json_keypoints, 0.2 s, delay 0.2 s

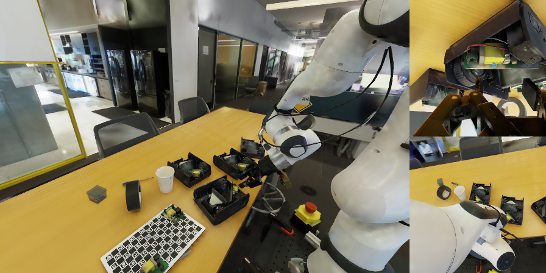R 376 -99 109, 58 38 -73, -54 84 1, 49. Camera 117 462 603, 59 -68 -42, -74 -67 4
{"arm": {"points": [306.5, -143.9, 196.4, 394.3, -127.9, 109.0, 356.9, -69.6, 109.6]}}

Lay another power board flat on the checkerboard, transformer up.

{"arm": {"points": [313.0, -148.1, 194.2, 402.5, -130.9, 109.0, 365.2, -73.3, 109.0]}}
